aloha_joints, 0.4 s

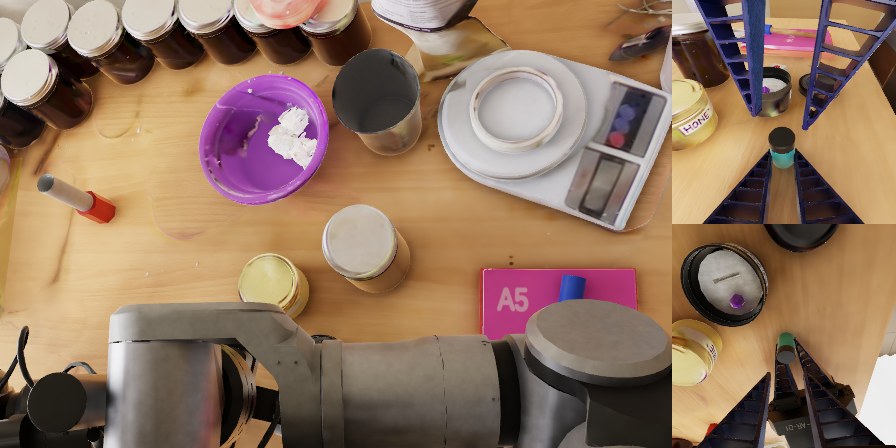R joints -48 -13 71 -114 -35 91 104, 167 106 68, 3 20 -98, -99 13 0, 35. L joints -12 62 -72 -87 1 -40 72, 166 113 13, 20 -92 -34, -98 -21 0, 22. Camera 163 -205 740, 26 30 -92, 9 -95 -28
[-0.210, 1.080, -1.253, -1.515, 0.020, -0.690, 1.254, 0.21, -0.836, -0.230, 1.241, -1.985, -0.615, 1.586, 1.815, 0.33]

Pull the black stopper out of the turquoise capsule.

[-0.210, 1.080, -1.253, -1.515, 0.020, -0.690, 1.254, 0.00, -0.843, -0.235, 1.259, -1.968, -0.615, 1.555, 1.824, 0.34]
